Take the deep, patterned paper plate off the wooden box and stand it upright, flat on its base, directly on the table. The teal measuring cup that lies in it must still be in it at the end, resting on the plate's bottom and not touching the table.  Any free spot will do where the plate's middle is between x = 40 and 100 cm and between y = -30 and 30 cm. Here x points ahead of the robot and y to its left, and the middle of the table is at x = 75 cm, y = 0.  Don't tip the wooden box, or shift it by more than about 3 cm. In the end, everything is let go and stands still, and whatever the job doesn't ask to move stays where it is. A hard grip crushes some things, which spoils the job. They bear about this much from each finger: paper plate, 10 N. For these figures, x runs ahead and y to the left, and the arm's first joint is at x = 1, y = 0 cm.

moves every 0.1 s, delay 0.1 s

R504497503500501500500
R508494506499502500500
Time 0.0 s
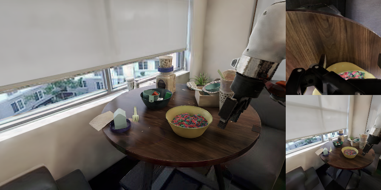C523 R559579356475597505423484438089e673486289

R520485515498505501500
R531476522497508501500
R544464530497511501500
R551456534497512501500
R555452536497512502460
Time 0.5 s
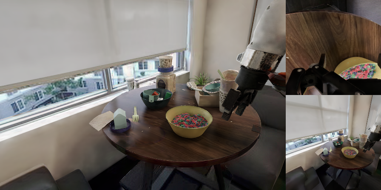C523 R567574363475597505418481446089e675487287

R557452538497512501460
R558453538496512501460
R557454538496512501460
R555459541496512500469
R554463543496512500479
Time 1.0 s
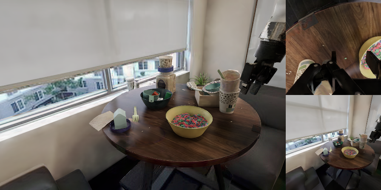C523 R589557379472596504410476464046e681489282

R553471548496512500489
R552478552496512500500
R551486558495512499500
R550491561494512499500
R547494564494512499500
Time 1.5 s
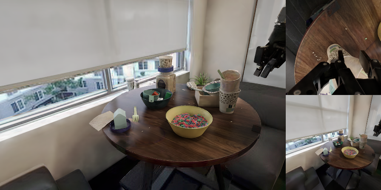C523 R607549395470595505406472479034e680489284

R546496566494512498500
R535502566494512498500
R524508566494512499500
R505519566494512499500
R490527566494513500500
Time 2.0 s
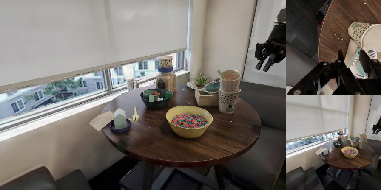C523 R622550416471596505404471497034e673485297

R480531564494513501500
R477531561495512501500
R481523550496510501500
R486515540498508501500
R492505527499506501500
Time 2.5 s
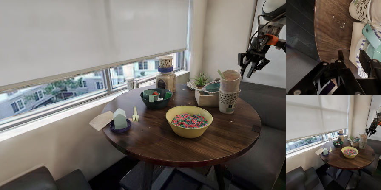C523 R616563435472596502405472512034e662484316

R496497517500504502500
R498493511500503502500
R498492508500502502500
R498494506
R498495505
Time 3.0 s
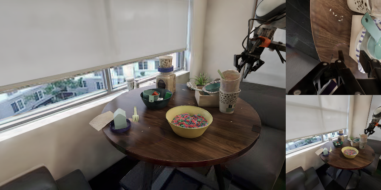C523 R615564439471596503405471514034e659485320

R499497504
R500499503
R500500501
hold
hold
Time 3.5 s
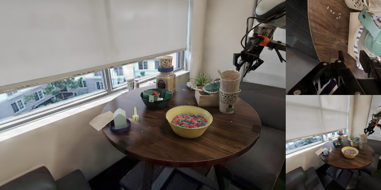C523 R615563440470595503406470515034e659485321

hold
hold
hold
R498502499500500502500
R496505500501500505500
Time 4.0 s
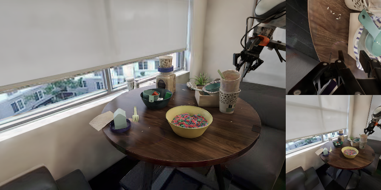C523 R615563440470595503406470515034e659485321

R491511501501499510500
R488518502502498514500
R488524504503498515500
R489528504504498513500
R490529503504498508500
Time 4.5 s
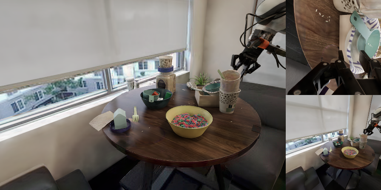C523 R610566440457590502411457516034e659486322

R490528502504498504500
R489526501503499502500
R488525500503499501500
R489520500503499500500
R491517499503499500500
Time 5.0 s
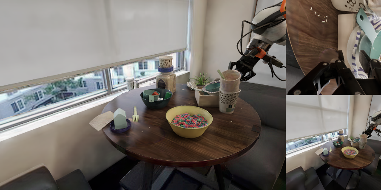C523 R607575441452588502414452515034e657487325

R495511499504499500500
R497507499504499500500
R499505499504499500500
R499504498503499500500
R498504498503499500500
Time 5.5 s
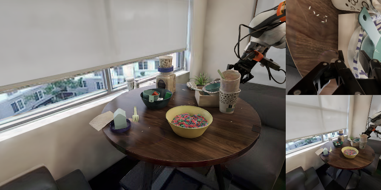C523 R605577442452588502414452515034e656487326

R499504498503499500500
R499504498
R499502497
R499499497
R500497497
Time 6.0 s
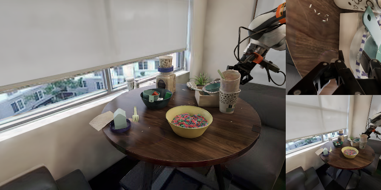C523 R605579442452588503413452513034e656487326

R500496498
R501497498
hold
hold
hold
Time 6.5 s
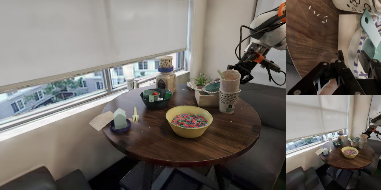C523 R605578441451587504414451513034e656486325

hold
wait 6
R500501501500500499479
R500501501500500499479
R500501501500500499482
R500501501500500499492
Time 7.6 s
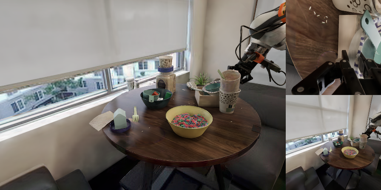C523 R605578441452587504414451513017e657486325

hold
hold
hold
hold
hold
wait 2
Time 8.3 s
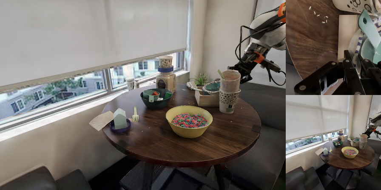C523 R605578441452588504413452513013e656486325

R500499502500500502500
R500499502500501505500
R500497503501501510500
R500497504502501514500
R503496505502500517500
R505496505503500518500
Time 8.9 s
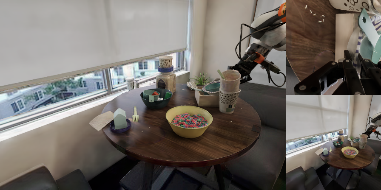C523 R604578442446584505417446513013e657487326

R508492507503500519500
R509489509502499519500
R512483509502499517500
R514478511502499515500
R514472512502499513500
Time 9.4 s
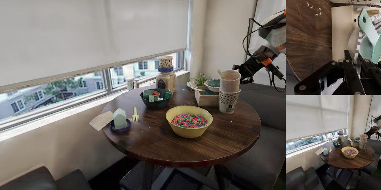C523 R608576445431572508429431513013e658487328

R513468512502498512500
R511471510502498510500
R509475509502498509500
R504482507502499507500
R501488505501499506500
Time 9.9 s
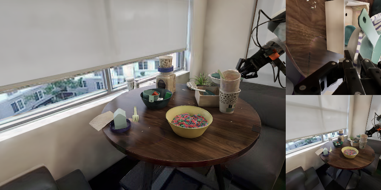C523 R613568448426567509434425512013e659487328

R499491503501498505500
R498492502501498505500
R499492502501498505500
R499491502501499505500
R500493502501499504500
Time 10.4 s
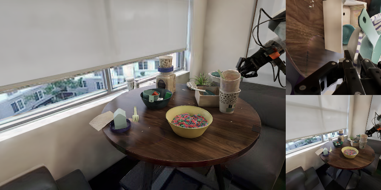C523 R613567449424565508436424512013e659488329

R501495501
R500498501
hold
hold
hold
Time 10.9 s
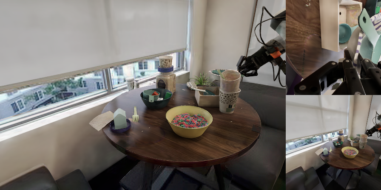C523 R613566449423563508438422510013e659488330

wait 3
R500494500
R500490500
R500476501500498499500
R501465501500497499500
R503452501500497498500
R506444501500497497500
R505445494500496496500
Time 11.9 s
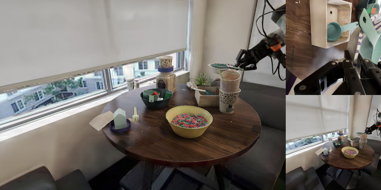C523 R612556451421561507439421506013e659488329

R503448487499496496500
R499460472499496496500
R495469461498496497500
R490479447498496497500
R486485438498496497500
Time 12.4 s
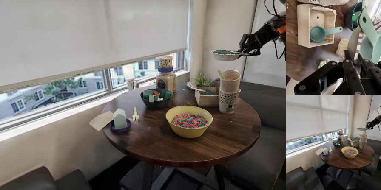C523 R610537445422562501438422501013e662486323

R484490430499496497500
R484492426499497498500
R486495425499497498500
R487498426500498498500
R488503427501498497500
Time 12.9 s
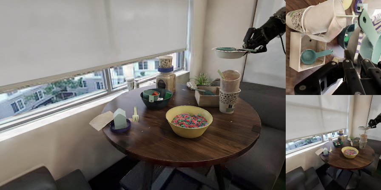C523 R603532423422562494438422497013e667484308

R488507427501499497500
R489509427501499497500
R489510428501499497500
R490512429501498497500
R490513431502498497500
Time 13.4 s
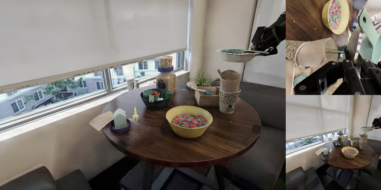C523 R597532399422562488438422493013e674486290

R492522440502499497500
R494530448502499497500
R498545461502499497500
R500556472502498497500
R501566482502498498500
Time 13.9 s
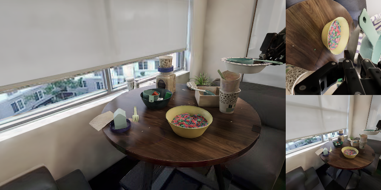C523 R594540382423562484439422490013e679490279

R501570487503497498500
R500571491502497498500
R499570494502496499500
R497569498502496500500
R496569501501496500500
